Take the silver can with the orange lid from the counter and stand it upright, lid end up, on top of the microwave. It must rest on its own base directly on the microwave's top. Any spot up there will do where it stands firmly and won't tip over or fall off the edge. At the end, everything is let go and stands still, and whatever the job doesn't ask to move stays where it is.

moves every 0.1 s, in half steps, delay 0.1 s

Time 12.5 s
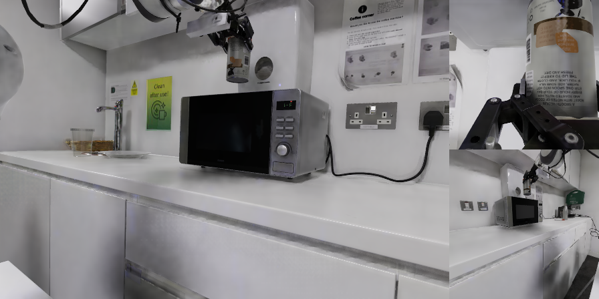C503 R511437462548552571417499556073e419406322

R556504582
R554512577
R546520567
R540522557
R535520545
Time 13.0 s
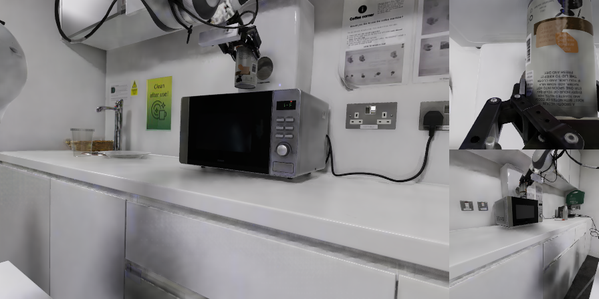C503 R518440473547552571417499556073e424407334

R528510533
R522510525
R518510517
R515512514
R513514512
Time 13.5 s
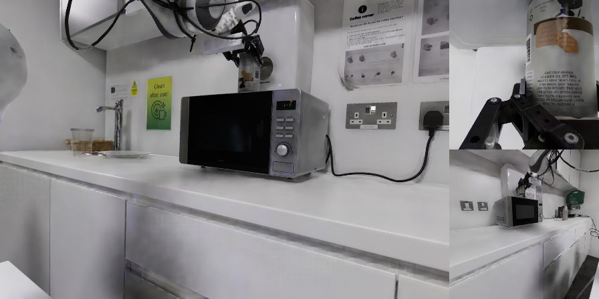C503 R520443477547552571417500556073e426408339

R513516512
R511520511
R510516509
R509510507
R507506504
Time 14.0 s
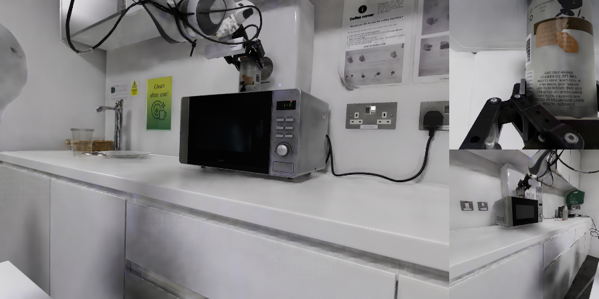C503 R521445478548552571417500556073e426408340

R507504504
R507502504
R507502504
R505504504
R504506501
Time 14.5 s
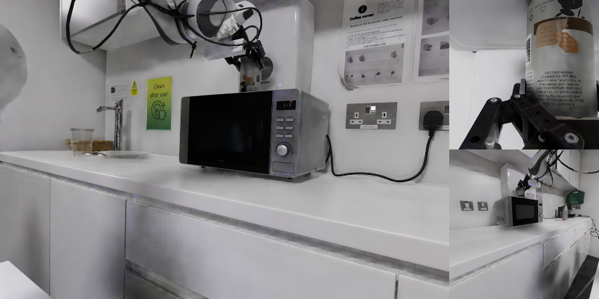C503 R521446479548551572417500556073e427409341

R502504501
hold
hold
R501500498499500502515
R501500498499500502515
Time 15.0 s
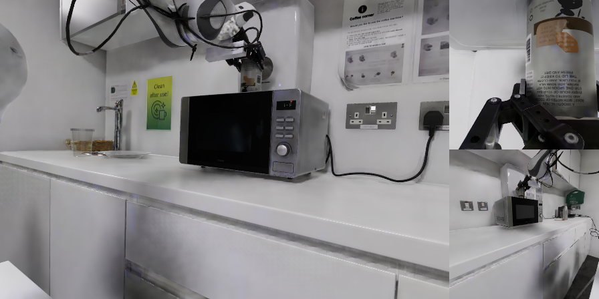C503 R522446479549550572417500556073e427409342

R499502498498500501515
R498502499498500499510
hold
hold
hold
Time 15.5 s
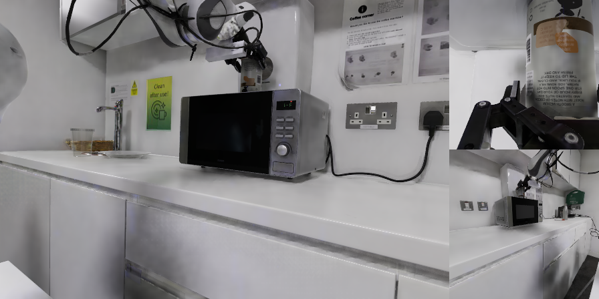C503 R522446479549549572417500556088e427409342

hold
hold
hold
hold
hold
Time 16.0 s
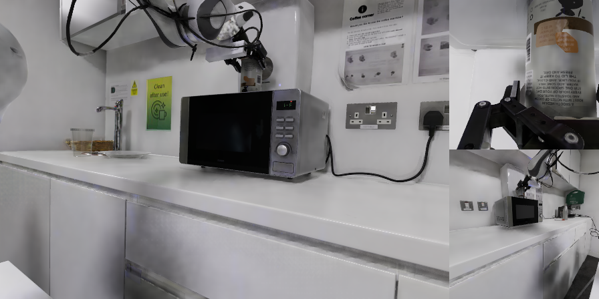C503 R522446479549549572417501556088e427409341

R485490477
R472478457
R451458429
R435440405
R424418390
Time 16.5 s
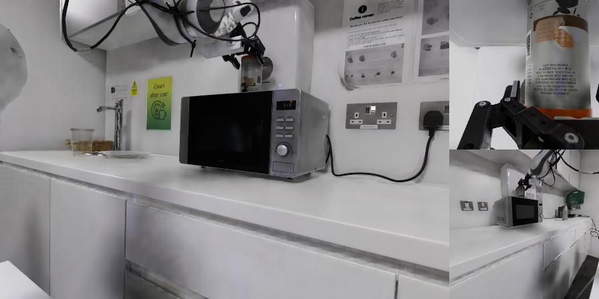C503 R519443475550549572417501557088e425408336

R421402381
R438428410
R456460442
R474494472
R489510493
